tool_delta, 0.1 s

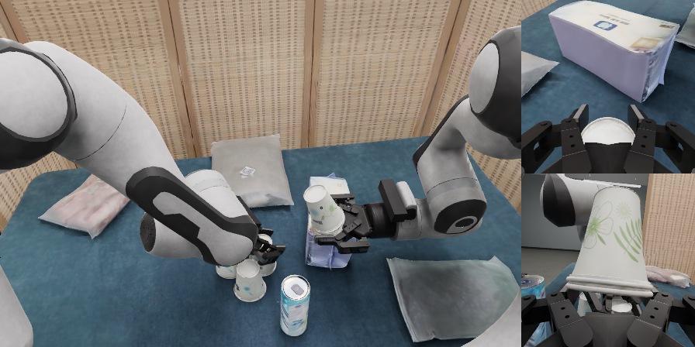R 99 602 519, -100 -2 -7, -6 -7 100, 68. L 7 705 557, 67 62 41, 51 2 -86, 47. Camera 771, -2 66 75, 100 3 0

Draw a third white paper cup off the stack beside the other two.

R500500500500500500499 L501501497500500500513
